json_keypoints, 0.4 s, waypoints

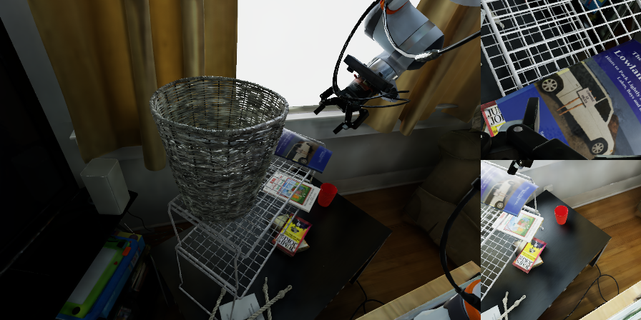R 537 -31 519, 8 66 -75, 96 14 23, 90. Camera 24 455 868, 73 -31 -61, -35 -94 5
{"arm": {"points": [526.8, -109.9, 609.0, 483.9, -38.7, 506.5, 589.6, -22.8, 532.3]}}

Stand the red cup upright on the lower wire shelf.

{"arm": {"points": [469.8, -222.6, 472.2, 464.3, -125.4, 383.1, 565.7, -161.5, 405.3]}}
